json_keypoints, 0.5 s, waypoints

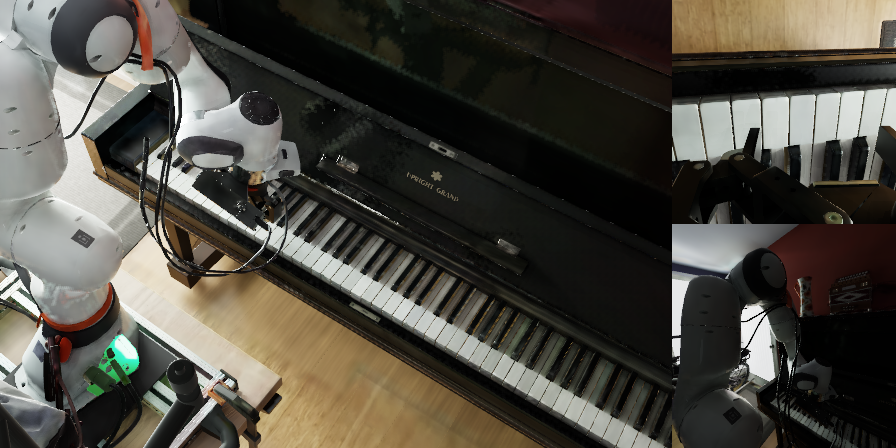R 379 -20 34, -1 21 -98, -3 98 21, 88. Camera -238 -695 1240, 47 34 -81, 59 -81 0
{"arm": {"points": [380.0, -44.6, 151.7, 380.6, -72.5, 23.1, 377.0, 33.4, 45.7]}}

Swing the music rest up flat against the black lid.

{"arm": {"points": [404.7, -109.5, 188.7, 458.7, -137.9, 72.0, 454.5, -32.0, 94.6]}}
